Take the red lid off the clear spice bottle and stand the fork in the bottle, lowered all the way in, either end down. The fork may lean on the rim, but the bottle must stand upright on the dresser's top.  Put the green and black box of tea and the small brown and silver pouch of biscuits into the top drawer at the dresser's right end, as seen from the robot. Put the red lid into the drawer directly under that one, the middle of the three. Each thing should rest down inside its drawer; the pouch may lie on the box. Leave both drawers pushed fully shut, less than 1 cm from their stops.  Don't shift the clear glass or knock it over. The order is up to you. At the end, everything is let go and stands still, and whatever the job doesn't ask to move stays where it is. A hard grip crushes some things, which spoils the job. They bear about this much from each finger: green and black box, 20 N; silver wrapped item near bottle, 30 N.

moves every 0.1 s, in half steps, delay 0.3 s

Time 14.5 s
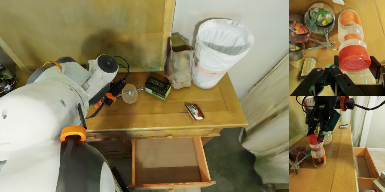C558 R431675365456586524452499412053e463557250

R503394470500500500488
R505388460
R502392454
R499422461
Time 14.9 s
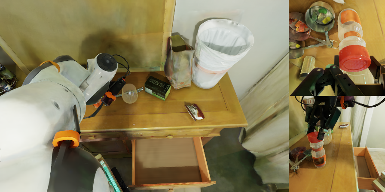C558 R432670364456587523454500411052e459557245

R497454469
R498478475
R497488481495504505490
R497490485495504505490
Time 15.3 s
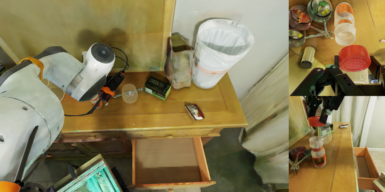C558 R432659361457587524454502411052e452556236

R496488489497504508490
R497488491497504506490
R497490493
R497494495
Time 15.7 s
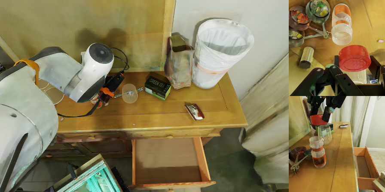C558 R432658359457587524454501411052e450556233

hold
hold
hold
hold
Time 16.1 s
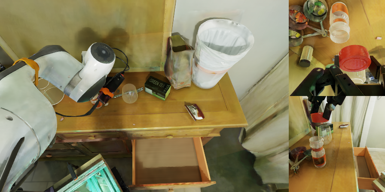C558 R432656358456586524453500412052e449556232

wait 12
R518492477500504500490
R535482449500510502490
R565472408500516502490
R585462373502520500490
R603462352504522499490
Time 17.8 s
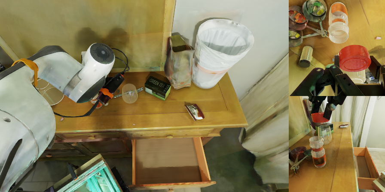C558 R432656357455586524452499412052e448556230

R611464343504524499490
R617474344506526499490
R620484348506526499490
R629498354504524499490
